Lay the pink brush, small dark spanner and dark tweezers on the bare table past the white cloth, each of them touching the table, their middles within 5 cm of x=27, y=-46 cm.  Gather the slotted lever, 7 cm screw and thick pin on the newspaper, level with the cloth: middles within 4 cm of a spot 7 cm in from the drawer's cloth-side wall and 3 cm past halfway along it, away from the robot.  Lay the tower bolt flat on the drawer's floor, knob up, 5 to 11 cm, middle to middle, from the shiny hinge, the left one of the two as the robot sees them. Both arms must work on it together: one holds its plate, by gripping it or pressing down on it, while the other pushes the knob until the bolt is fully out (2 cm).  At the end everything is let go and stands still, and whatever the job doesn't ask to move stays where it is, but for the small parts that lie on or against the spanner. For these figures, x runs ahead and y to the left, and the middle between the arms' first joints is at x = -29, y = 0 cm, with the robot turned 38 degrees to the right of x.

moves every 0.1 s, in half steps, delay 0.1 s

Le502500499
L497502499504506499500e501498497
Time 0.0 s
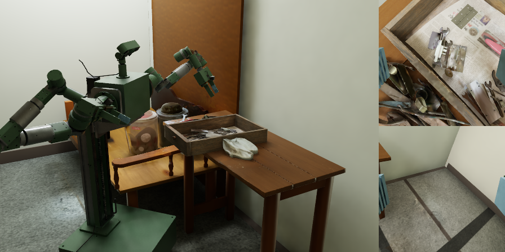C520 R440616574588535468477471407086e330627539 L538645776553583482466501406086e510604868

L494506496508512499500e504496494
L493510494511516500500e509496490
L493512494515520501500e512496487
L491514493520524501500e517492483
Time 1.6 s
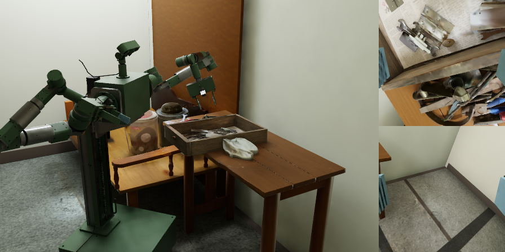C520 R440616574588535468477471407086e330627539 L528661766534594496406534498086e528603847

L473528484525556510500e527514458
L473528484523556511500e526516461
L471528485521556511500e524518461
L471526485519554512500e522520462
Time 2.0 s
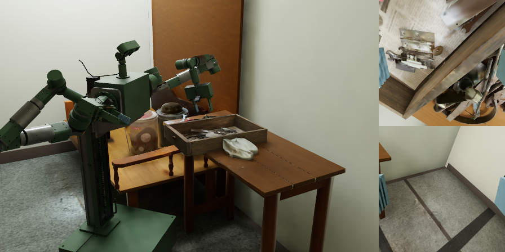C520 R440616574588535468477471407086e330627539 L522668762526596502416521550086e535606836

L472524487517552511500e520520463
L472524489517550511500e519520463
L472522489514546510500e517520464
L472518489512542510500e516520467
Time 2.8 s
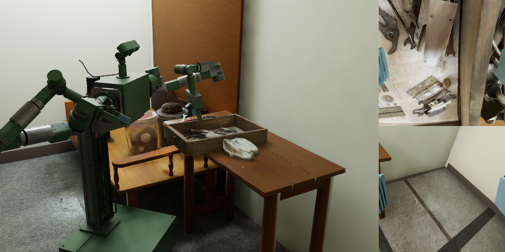C520 R440616574588535468477471407086e330627539 L511677757515598510468495595086e542614821

L486508497504522505500e505510483
L490506497503516503500e504506488
L493502498503508501500e502502493
Le500500500
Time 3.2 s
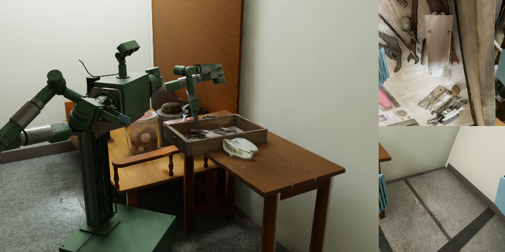C520 R440616574588535468477471407086e330627539 L509678756513599511483491598086e543616818

hold
hold
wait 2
L502504499501500502460
L503510497501500502460
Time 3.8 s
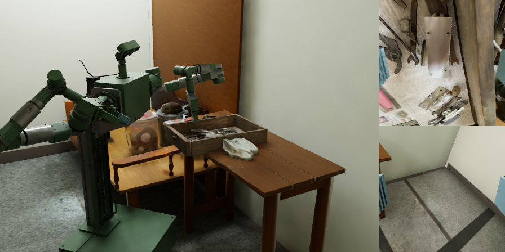C520 R440616574588535468477471407086e330627539 L508678756513599511483491598086e543616817

L501512496501502502470
L501512496503502501488
L502512495503502501495
L502512495
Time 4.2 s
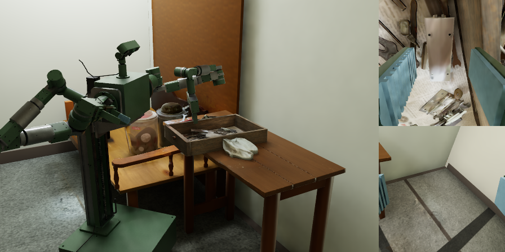C520 R440616574588535468477471407086e330627539 L509681756511599513485489598042e544619816

L502518499
L503524503e502536499
L503528503e502540499
L501530504
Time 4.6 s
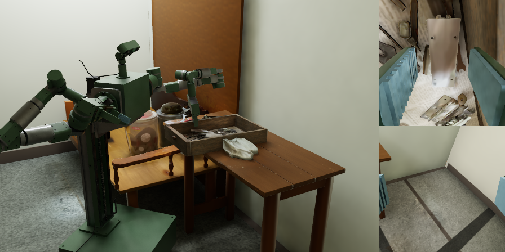C520 R440616574588535468477471407086e330627539 L509685755511599513485489598041e544623816

L501528504
L501526504
L501526504
L501526504
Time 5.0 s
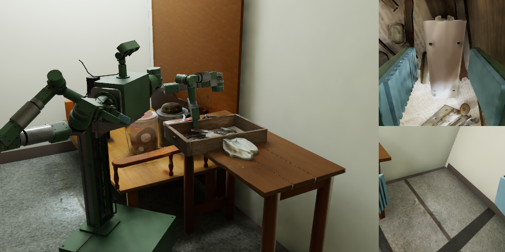C520 R440616574588535468477471407086e330627539 L510691756511599513486489598041e544629817

L503526503
L503524503e497536503
L501514502501500502460e498526501
L499504503501500502460
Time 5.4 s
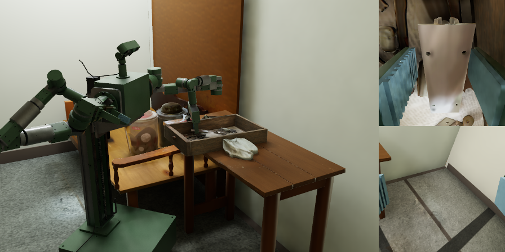C520 R440616574588535468477471407086e330627539 L510696756511599513486489598041e544634818

L500500500500500500469
L500500500500500500469
L500500500500500500469
L500480500
L499460498
L502428495496498506490
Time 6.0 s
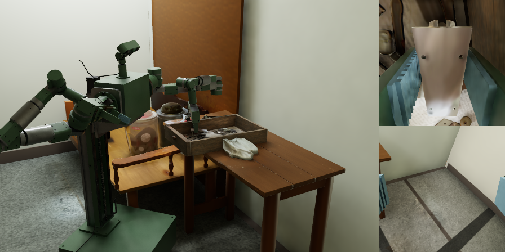C520 R440616574588535468477471407086e330627539 L510695757509599513486488598032e544635818

L502402495490498512490
L506400517484498508490
L508406540480498503490
L508408546478500504490e461488597
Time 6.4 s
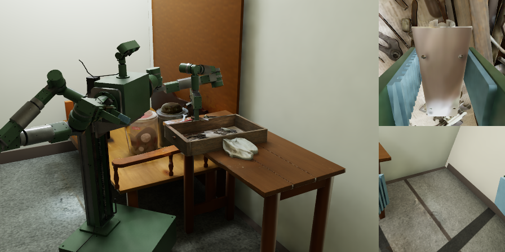C520 R440616574588535468477471407086e330627539 L510674759503600504486496599032e541624828

L510410545478500504490e456494590
L508410546477498502490
L508408544477498502490
L505448526488500502490
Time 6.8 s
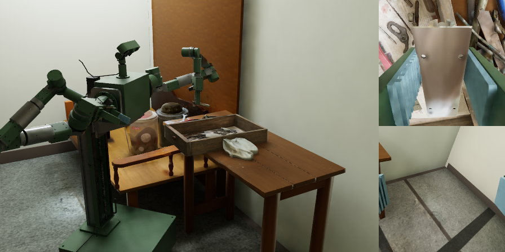C520 R440616574588535468477471407086e330627539 L512657767501599490486510598032e533621846

L502490506
hold
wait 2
R499498498e498498501
R498494494500502500500e493490505
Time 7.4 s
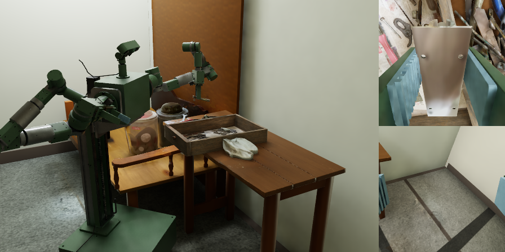C520 R440616574588535468477471407086e330627539 L513650771501599484485516598032e529621851

R496488489501506502500e488478509
R494482483499508503500e482466515
R494474477499510503500e477460519
R494466472499514503500e477446523
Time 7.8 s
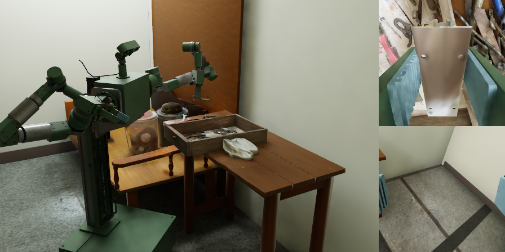C520 R439613571586536464473471408086e327622542 L513650771501599484485516598032e529621851

R496462472498514505500e478432527
R499456473496514506500e482424532
R503450473494516507500e489410534
R512444474490516508500e500398536
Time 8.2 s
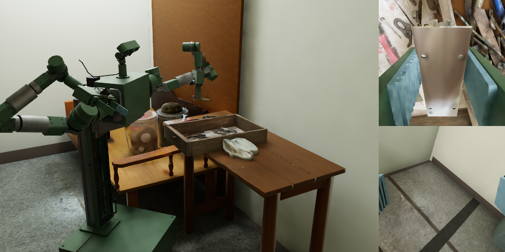C520 R438604565581537454464468412086e323607548 L513650771501599484485516598032e529621851

R525440480488514509500e512390538
R538438488487512511500e528382541
R552438496486508514500e547376540
R571440508486506514500e568378539
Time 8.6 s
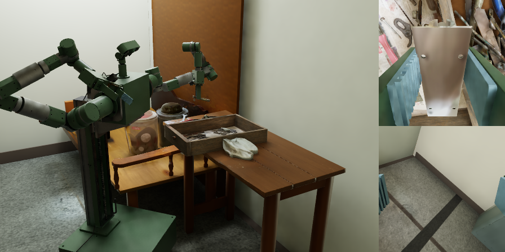C520 R445590562573537443459458419086e328583556 L513650771501599484485516598032e529621851

R590446520483502512500e591376539
R609458535482498515500e612384540
R627472550485494516500e636394540
R643492565485488518500e655408539
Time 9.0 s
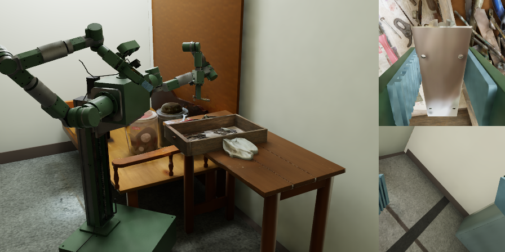C520 R462580566569537438462446425086e344560564 L513650771501599484485516598032e529621851

R655516582487484517500e672426539
R663538598492482518500e687448540
R663564615494478519500e698472541
R658590630499476520500e701498544
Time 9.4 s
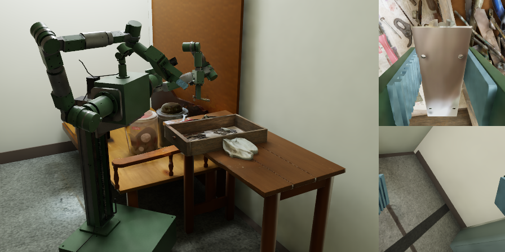C520 R495581583571540442477436427086e380543572 L513650771501599484485516598032e529621851

R648610644503474520500e700522546
R632630658508472523500e697546549
R615644669510474522500e688568553
R594652675515474522500e674586558
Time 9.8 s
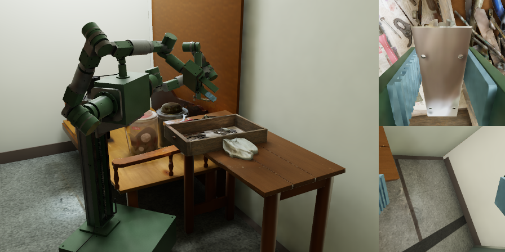C520 R527602614575552458501436423086e423547581 L513650771501599484485516598032e529621851

R568654680519474523500e655602558
R546652679523478522500e638614563
R525648680523480522500e620620567
R506638674525482521500e599622568
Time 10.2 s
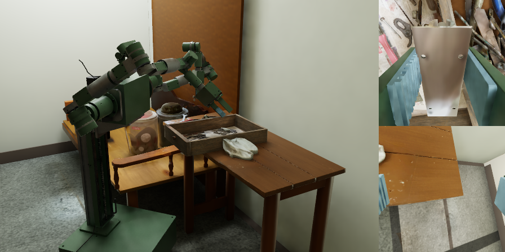C520 R544638657570569483528452417086e460571595 L513650771501599484485516598032e529621851

R491626667525484523500e580620567
R478610657525486523500e564618566
R468596646525488521500e549610563
R465582632522492520500e535600562
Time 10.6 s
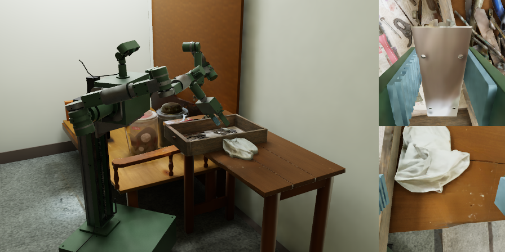C520 R542664693559581505543474413086e477597609 L513650771501599484485516598032e529621851

R463568616521494516500e525588557
R462554601518494515500e515576548
R466542583514496514500e509562543
R472530563512498510500e504548535
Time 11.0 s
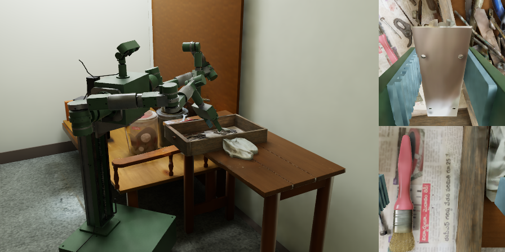C520 R535677716548586520549493413086e482615620 L513650771501599484485516598032e529621851

R480520545509498507500e502532523
R490512525504498505500e501516515
R495504508e500506506
hold
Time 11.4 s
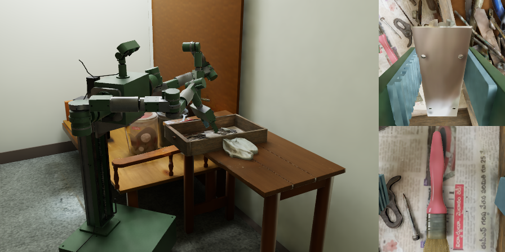C520 R531681724543587525550500413086e482621625 L513650771501599484485516598032e529621851

hold
hold
hold
R501508502500500500460
R501514504500500500460
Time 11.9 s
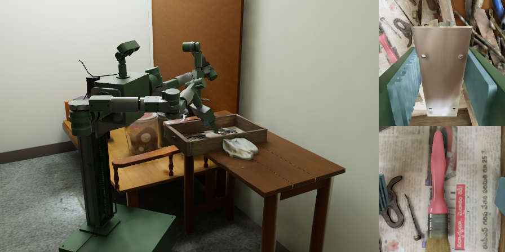C520 R531681725543587525550501413078e482622625 L513650771501599484485516598032e529621851

R502518506500500500469
R502520506500502500487
R500520506500502500495
R500520506
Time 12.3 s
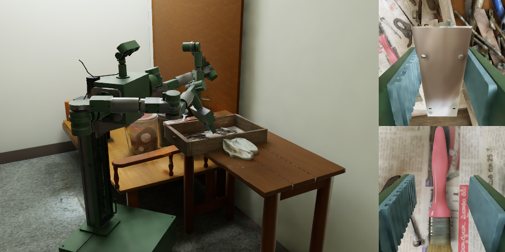C520 R532685726543587525549500413041e483624626 L513650771501599484485516598032e529621851

R501522502
R500526500
R500528500
R498528501
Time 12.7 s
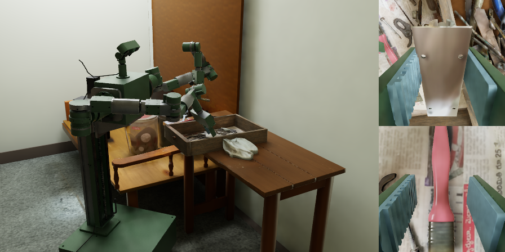C520 R532690726543587525549500413041e483627627 L513650771501599484485516598032e529621851

R498528501
R500528500
R500528500
R498520501
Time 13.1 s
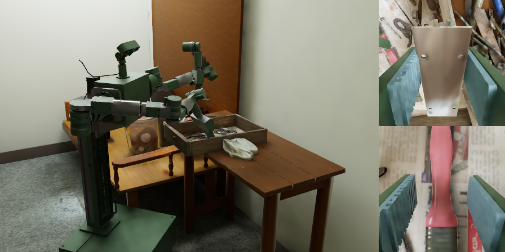C520 R532696726543587525549500413041e483630627 L513650771501599484485516598032e529621851

R500512500e499522503
R501510502e499522503
R498506501500500500460
R500502500500500500460
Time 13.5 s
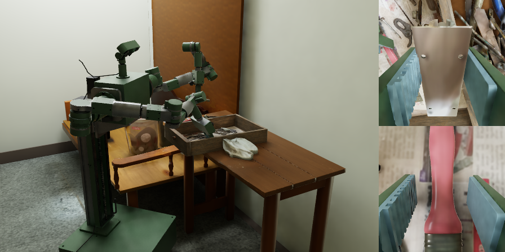C520 R532699727544586525549501413032e482634627 L513650771501599484485516598032e529621851

R500500500500500500478
R500500500499500498484
R500500500499500498484
R500500500500500500484
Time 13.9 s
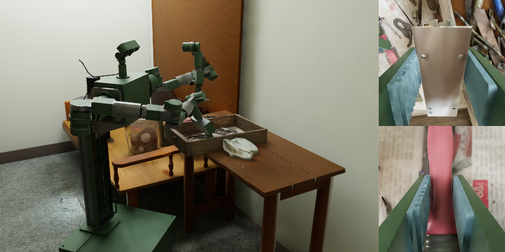C520 R532699727544586525549501413018e482633627 L513650771501599484485516598032e529621851

R500456500
R500410500
R502394499
R502396499
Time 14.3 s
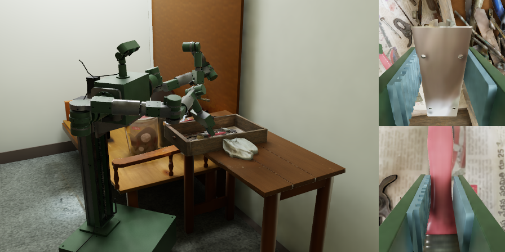C520 R532687727544586525549501413018e482627627 L513650771501599484485516598032e529621851

R502396499
R500396500
R500396500
R502396499
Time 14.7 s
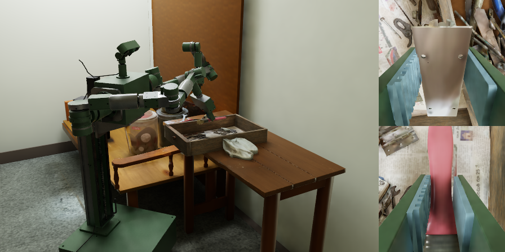C520 R531667727544586525549501413018e482616628 L513650771501599484485516598032e529621851

R503442501
R501486502
hold
hold
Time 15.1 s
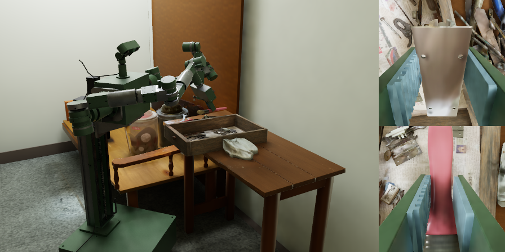C520 R532653727544586526549501413018e481608629 L513650771501599484485516598032e529621851

hold
R507502495e501502497
R527506480501500502490e502506489
R552512462501498504490e504512475
R576520440e506520464
R594528419503500503490e506526453
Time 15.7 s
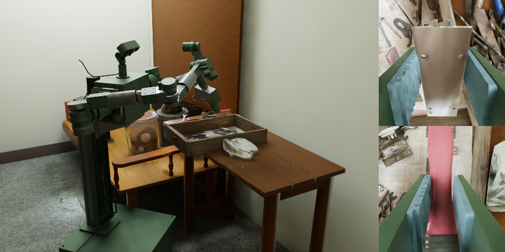C520 R540655721543587526550501413018e481610626 L513650771501599484485516598032e529621851

R605538398e505532445
R611548379503502503490e503536439
R611558361e500538436
R607566344e498540435
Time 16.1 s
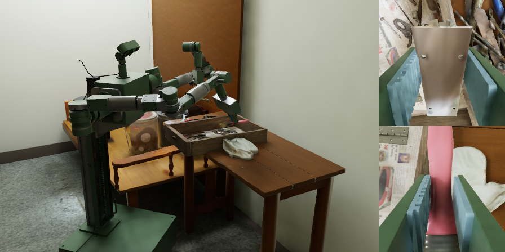C520 R560662701541587528551503414018e482616616 L513650771501599484485516598032e529621851

R597574335502504499490e495542434
R583578331501506497490e491540435
R566576336499506498490e490536442
R549570348497506499490e489532453
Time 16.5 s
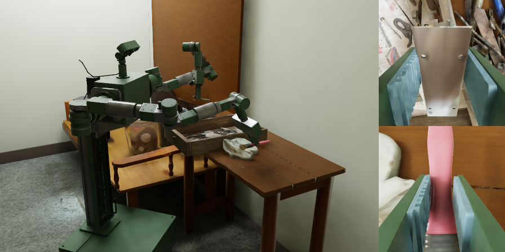C520 R583680662542586527550503413018e481626601 L513650771501599484485516598032e529621851

R534562371496504499490e490528461
R522548403497504499490e492520473
R512526445e495512481
R503510480e497504492
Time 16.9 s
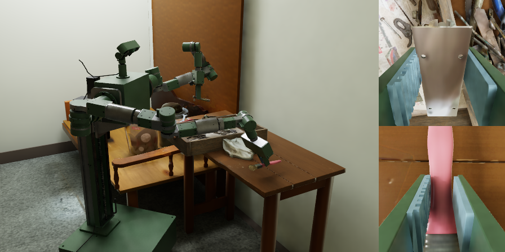C520 R589692637544587524547501411018e479631593 L513650771501599484485516598032e529621851

hold
hold
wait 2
R500512500
R500522500
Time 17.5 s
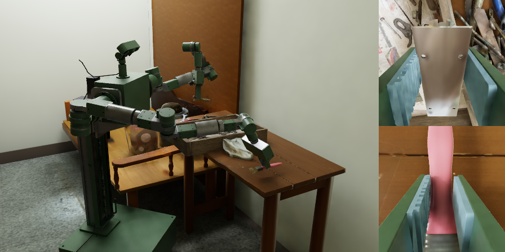C520 R590693635544587524546501411018e479632593 L513650771501599484485516598032e529621851

R500526500
R500528500
R500518500
R500512500
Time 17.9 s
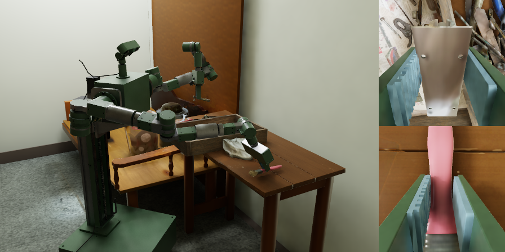C520 R590698636544586525547501412018e478634593 L513650771501599484485516598032e529621851

R500512500
R500506500498500501518
R500502500498500501518
R500500500500500500509
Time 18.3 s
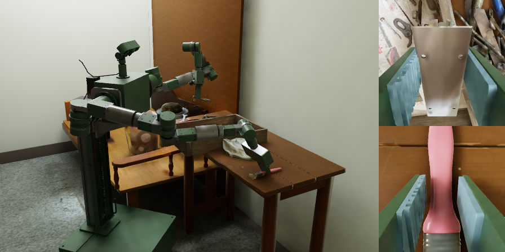C520 R590700636544587524547501411025e479635593 L513650771501599484485516598032e529621851

hold
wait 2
R500480500
R500460500
R478432487499500498505
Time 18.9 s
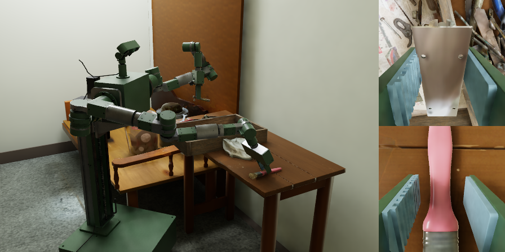C520 R590698636544587523547500412035e478633592 L513650771501599484485516598032e529621851

R454412474499500498505
R449408465500500500507
R449408465500500500505
R450406467499500498506
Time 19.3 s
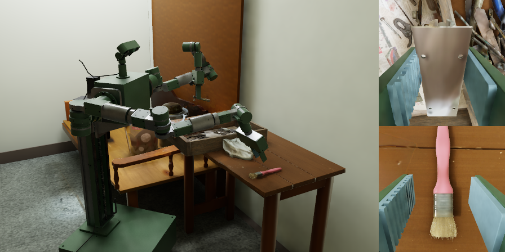C520 R581679632544586524547500412044e474625580 L513650771501599484485516598032e529621851

R450408467500500500505
R450408467500500500507
R450406467499500498506
R448406468500500500507
